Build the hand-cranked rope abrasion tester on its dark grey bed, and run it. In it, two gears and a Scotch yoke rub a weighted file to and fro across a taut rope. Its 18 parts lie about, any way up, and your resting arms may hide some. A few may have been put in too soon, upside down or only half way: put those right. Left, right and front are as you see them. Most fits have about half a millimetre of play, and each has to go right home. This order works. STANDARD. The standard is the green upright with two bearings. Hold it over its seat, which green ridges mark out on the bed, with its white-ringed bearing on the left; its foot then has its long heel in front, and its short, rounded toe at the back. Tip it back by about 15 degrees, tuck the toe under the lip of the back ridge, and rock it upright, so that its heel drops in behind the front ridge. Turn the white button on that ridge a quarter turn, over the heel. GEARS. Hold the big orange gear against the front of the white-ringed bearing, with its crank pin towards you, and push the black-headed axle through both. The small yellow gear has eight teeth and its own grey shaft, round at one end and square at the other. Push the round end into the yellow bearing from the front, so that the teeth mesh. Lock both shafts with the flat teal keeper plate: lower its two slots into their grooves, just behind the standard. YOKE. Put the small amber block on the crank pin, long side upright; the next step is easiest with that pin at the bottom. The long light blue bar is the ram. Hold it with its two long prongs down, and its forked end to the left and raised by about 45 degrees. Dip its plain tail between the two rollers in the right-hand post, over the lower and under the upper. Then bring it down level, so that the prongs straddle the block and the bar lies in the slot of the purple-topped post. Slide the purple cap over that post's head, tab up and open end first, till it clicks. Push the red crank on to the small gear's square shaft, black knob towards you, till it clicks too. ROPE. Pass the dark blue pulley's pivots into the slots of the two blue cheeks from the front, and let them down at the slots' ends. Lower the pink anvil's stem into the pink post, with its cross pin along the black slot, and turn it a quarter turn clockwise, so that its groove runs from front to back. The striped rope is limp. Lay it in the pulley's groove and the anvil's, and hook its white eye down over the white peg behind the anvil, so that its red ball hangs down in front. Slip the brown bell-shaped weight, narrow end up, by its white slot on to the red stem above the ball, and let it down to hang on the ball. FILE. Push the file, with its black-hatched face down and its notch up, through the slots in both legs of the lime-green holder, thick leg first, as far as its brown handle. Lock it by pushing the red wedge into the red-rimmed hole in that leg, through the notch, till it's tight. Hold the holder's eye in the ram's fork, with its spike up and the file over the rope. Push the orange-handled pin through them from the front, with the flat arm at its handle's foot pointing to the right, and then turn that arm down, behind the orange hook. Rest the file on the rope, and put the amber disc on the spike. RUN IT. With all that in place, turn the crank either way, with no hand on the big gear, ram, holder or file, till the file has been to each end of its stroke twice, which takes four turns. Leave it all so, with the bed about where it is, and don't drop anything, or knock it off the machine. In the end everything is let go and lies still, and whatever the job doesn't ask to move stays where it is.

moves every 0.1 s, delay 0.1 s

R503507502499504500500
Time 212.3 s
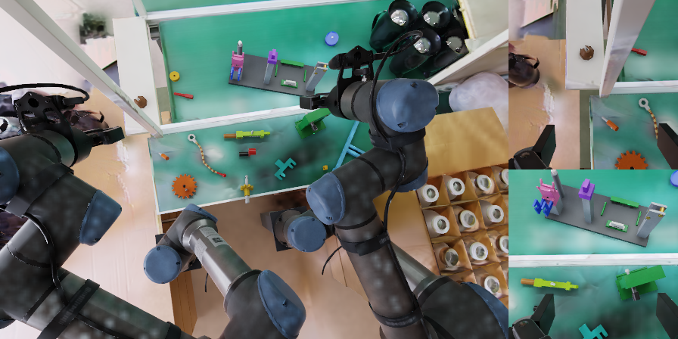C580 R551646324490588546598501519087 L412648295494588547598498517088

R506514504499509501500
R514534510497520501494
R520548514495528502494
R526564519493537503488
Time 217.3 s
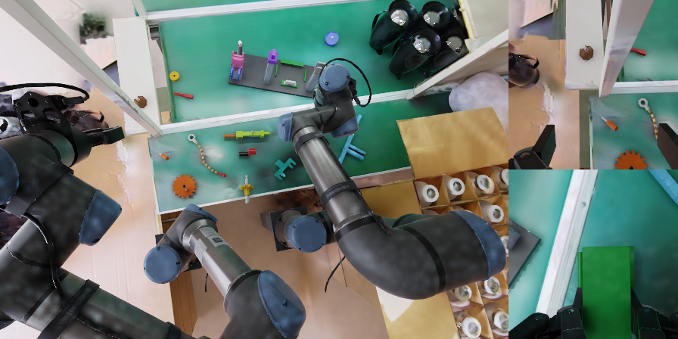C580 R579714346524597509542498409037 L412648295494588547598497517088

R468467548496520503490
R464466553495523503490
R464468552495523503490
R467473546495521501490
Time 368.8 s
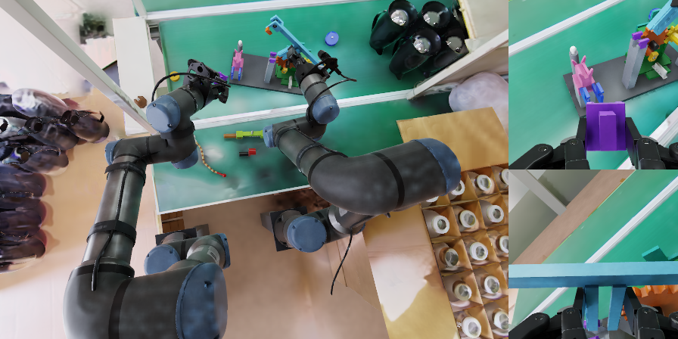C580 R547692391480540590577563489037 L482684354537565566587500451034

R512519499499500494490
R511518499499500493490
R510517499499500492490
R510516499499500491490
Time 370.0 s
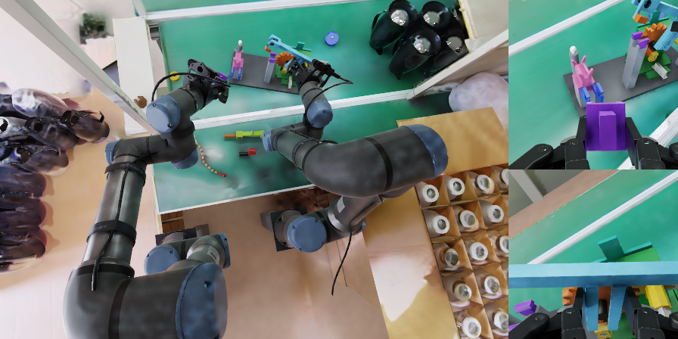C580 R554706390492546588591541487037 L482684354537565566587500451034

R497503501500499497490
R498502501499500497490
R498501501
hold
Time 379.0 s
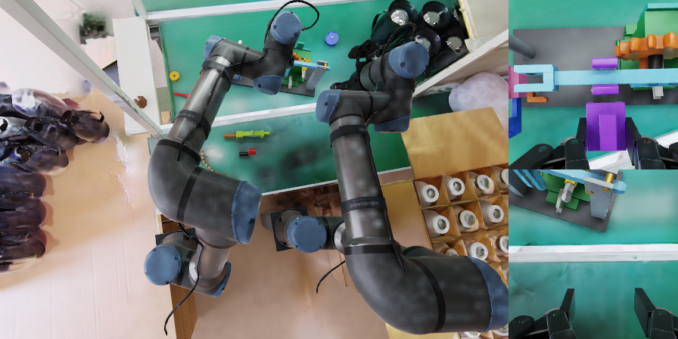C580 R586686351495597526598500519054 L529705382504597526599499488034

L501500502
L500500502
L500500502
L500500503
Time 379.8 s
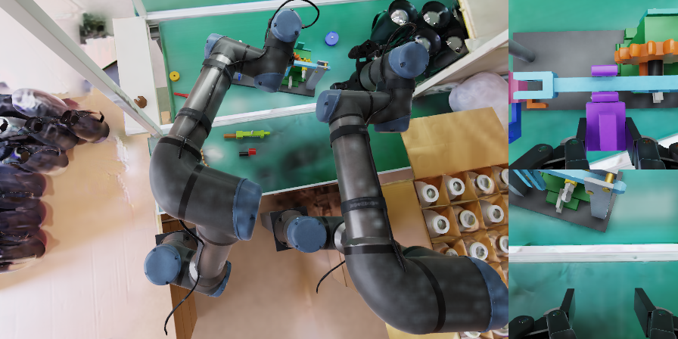C580 R586686351495597526598500519054 L529705384504597526599499488034

L501500503
L501500503
L500500502
L500500502
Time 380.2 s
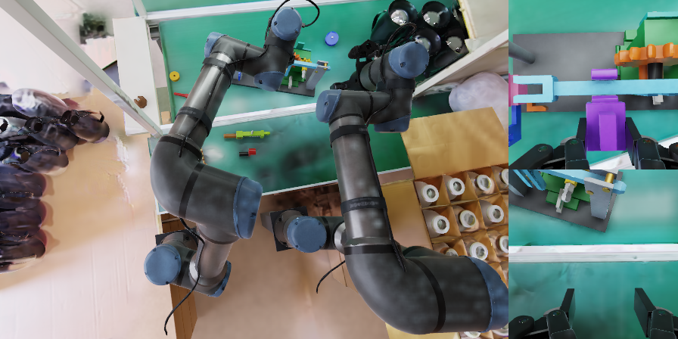C580 R586686351495597526598500519054 L529705385504597526599499488034

hold
L500500502
L500500502
L500500502
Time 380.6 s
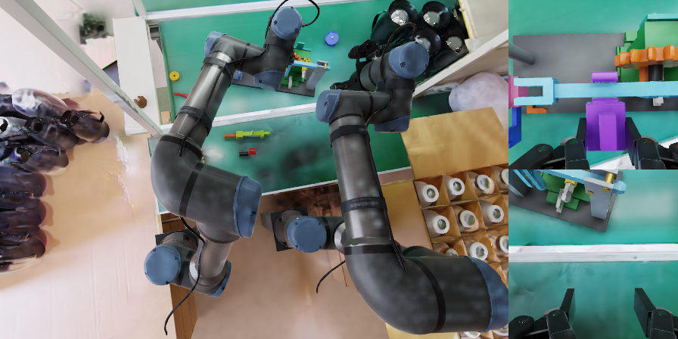C580 R586686351495597526598500519054 L529705385504597526599499488034

L500500502
hold
hold
hold
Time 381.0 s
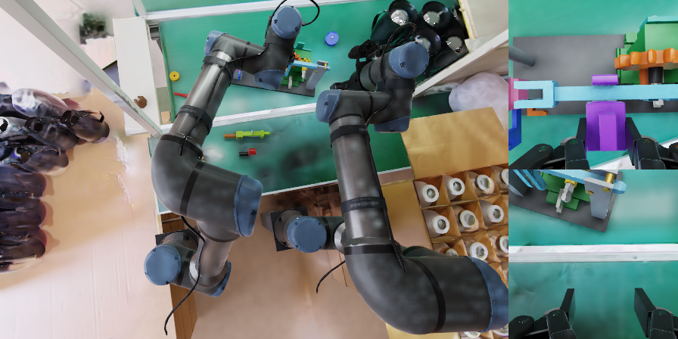C580 R586686351495597526598500519054 L529705386504597526599499488034

hold
L500500501
L501500502
L501500503
L501500503
L500500502
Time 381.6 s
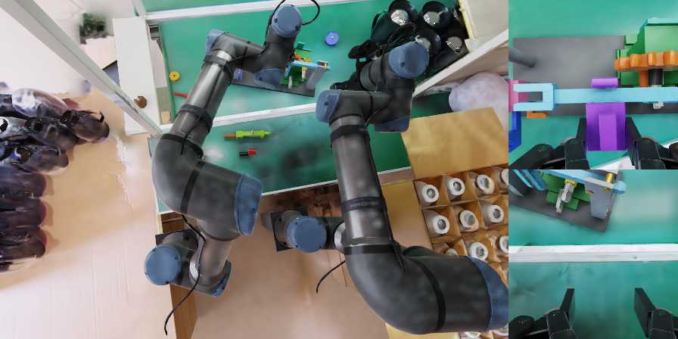C580 R586686351495597526598500519054 L529705387504597526599499488034

L500500503
L501500503
L501500504
L501500504
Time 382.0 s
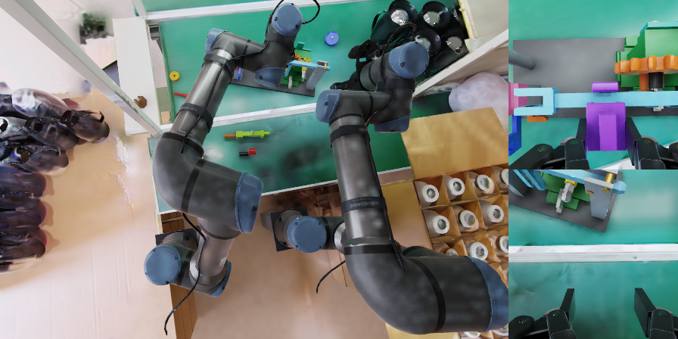C580 R586686351495597526598500519054 L529705388504597526599499488034

L501500505
L501500505
L501500505
L501500505
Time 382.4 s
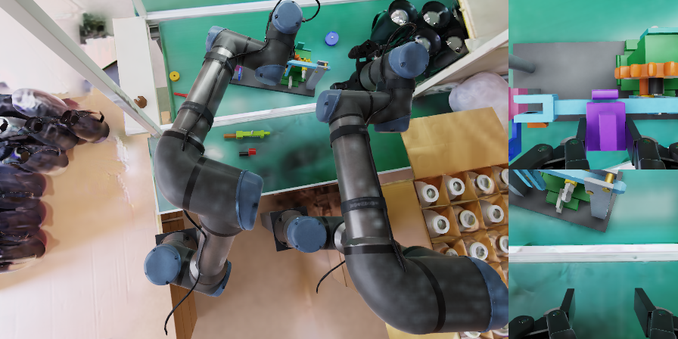C580 R586686351495597526598500519054 L530705390504597526599499488034

L501500506
L501500506
L501500505
L501500504
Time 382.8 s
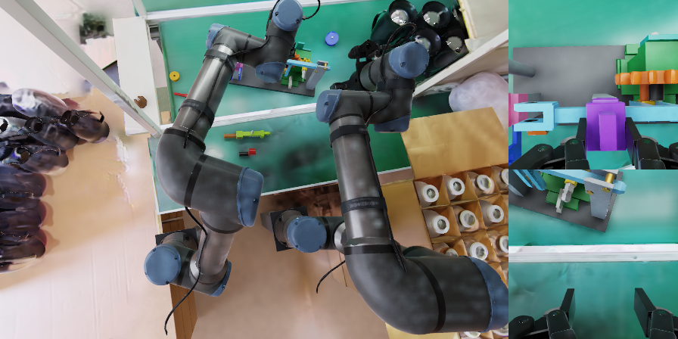C580 R586686351495597526598500519054 L530705392504597526599499488034

L501500504
L501500503
L501500502
hold
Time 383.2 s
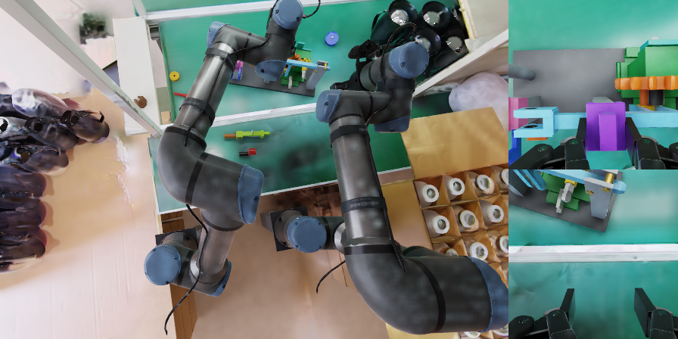C580 R586686351495597526598500519054 L530705393504597526599499488034

hold
hold
hold
L500500501500500500518
L500500501500500500518
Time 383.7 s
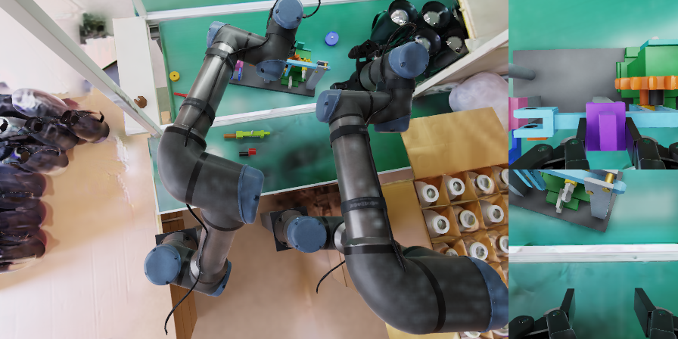C580 R586686351495597526598500519054 L530705393504597525599499488034

L500500501500500500518
L500500501500500500512
hold
hold
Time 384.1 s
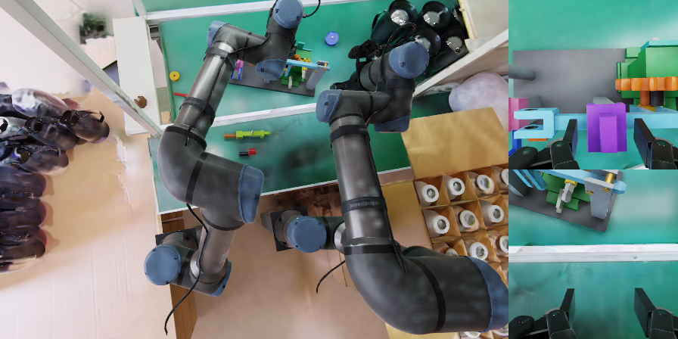C580 R586686351495597526598500519054 L530704393504597526599499488052

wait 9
R501503507499501500500 L500493498
R502505514499502500500 L500486496
R505511532499506499500 L497472490
R507516545499509498500 L495462485
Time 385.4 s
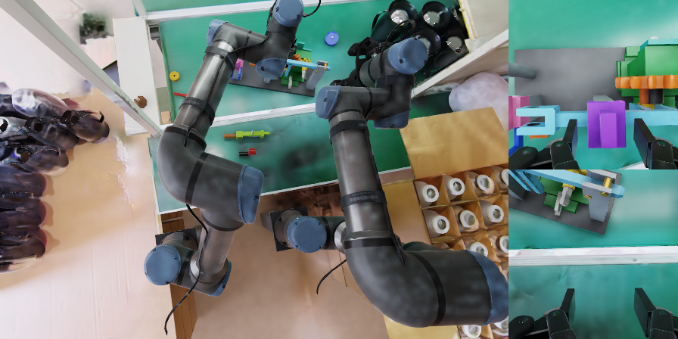C580 R587688355496597525599500516054 L530701392504597525599499488052

R509522562499512498500 L484467475
R510524568498513498500 L474480469
R511526573498514499500 L459490457
R511526573498514498500 L452492450
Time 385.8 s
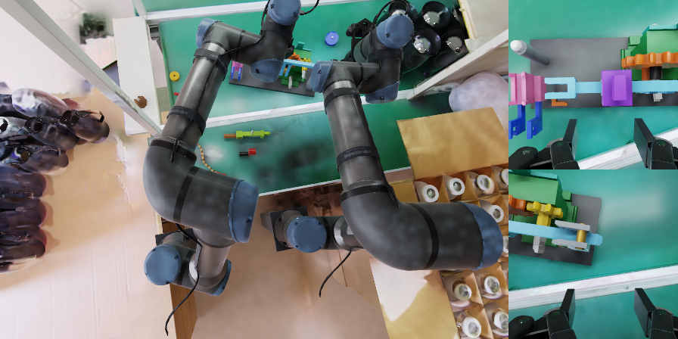C580 R590695379502597524600498500054 L521693381504597525599499488052

R511529572499514498505 L445494444
R512530572500514498505 L445494444
R513534569502514498509 L445494443
R515537568503514497505 L445494443
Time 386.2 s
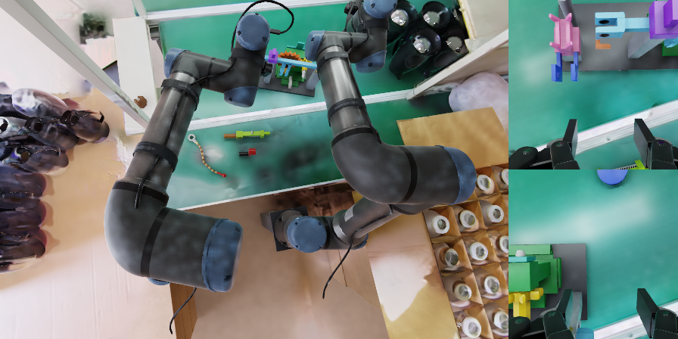C580 R594706406508597523598496483059 L502691361504597525599499488052

R518541565504514497511 L445494443
R518543565505514497508 L444495444
R518542560505513497514 L445495443
R517541557505513496508 L445495444
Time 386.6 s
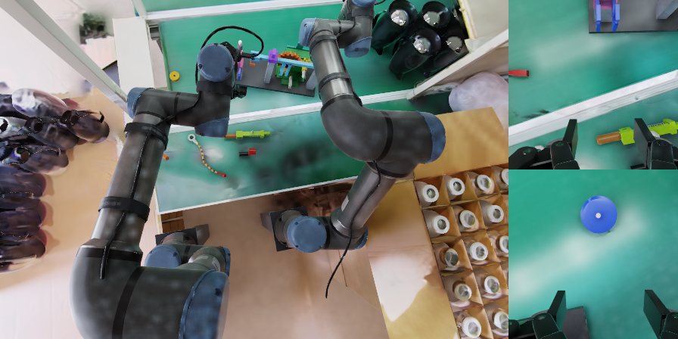C580 R600720429516595527594493466070 L482690340504597525599499488052

R514534547504510497512 L445495443
R512529539504509498505 L445495443
R507519525502505499506 L445495443
R506514517501504499500 L445495443
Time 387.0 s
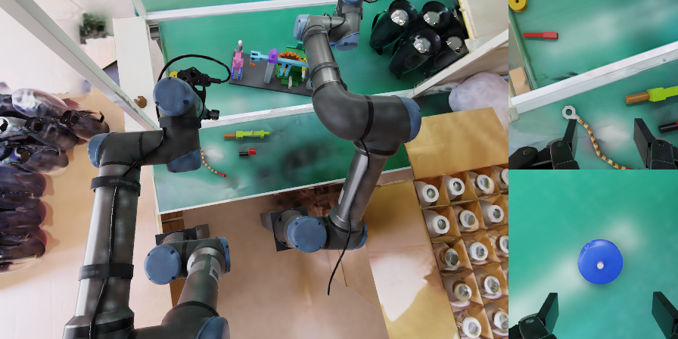C580 R604730444522593529589493455082 L462688319504597525599499488052

R503508506 L447496445
R502505502 L450497448
R501503499 L459497457
R501502500 L466498464
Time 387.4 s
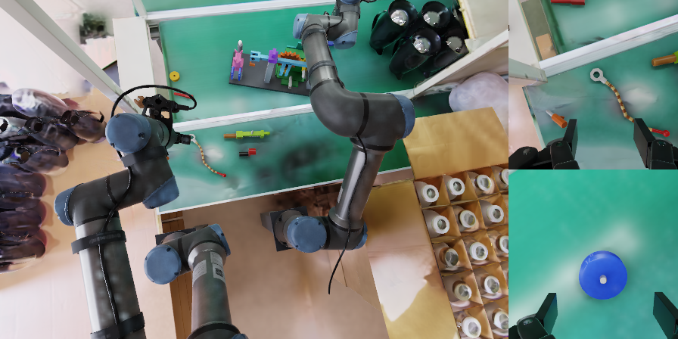C580 R604732446523593529588492454083 L444687301504597525599499488052

R501502500 L478498476
R500502500 L485499484
R500502499 L494500493
L498501496
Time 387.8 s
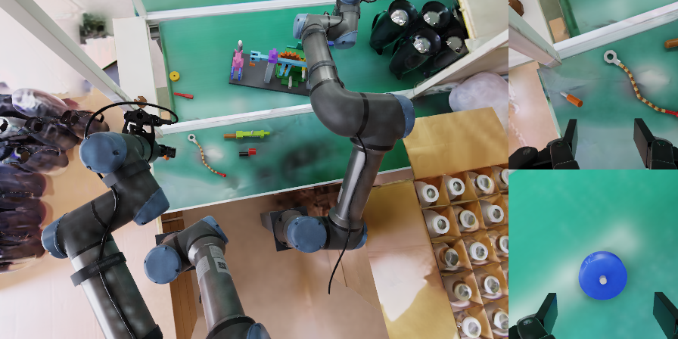C580 R605732446523593529588492454083 L437686294504597525599499488052

hold
hold
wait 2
R502507502501501502500
R504514504501502504500
